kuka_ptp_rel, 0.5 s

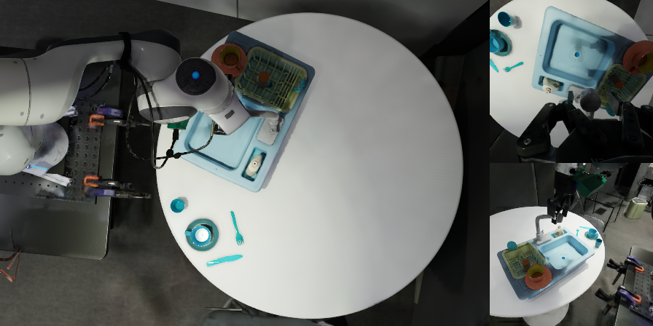R joints 45 -5 -35 -130 -6 135 16, 542 86 277, 16 0 -99, 4 100 1, 60. Camera 591 -130 1516, 0 7 -100, 100 7 0

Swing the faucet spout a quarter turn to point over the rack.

PTP_REL {A1 0.18, A2 2.25, A3 2.62, A4 2.28, A5 1.28, A6 -0.37, A7 17.77}
GRIP(60.0)
